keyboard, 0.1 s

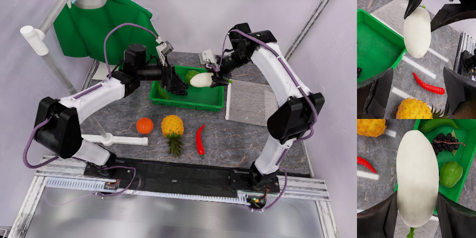R 142 591 517, -67 74 7, -19 -26 94, 54. L 24 574 490, 95 21 23, 30 -41 -86, 75. Camera 837, 2 87 49, 100 -2 0

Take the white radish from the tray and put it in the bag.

R> x40
